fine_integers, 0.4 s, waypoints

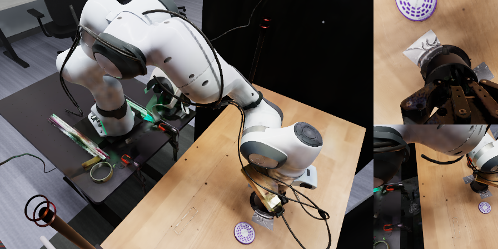R 653 114 41, -3 1 -100, -91 41 3, 7. Camera 664 -313 762, -44 51 -74, 76 65 0
65257,11444,4147,16908,-26234,-440,686

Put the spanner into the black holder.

66087,11179,3919,16778,-26488,-44,0
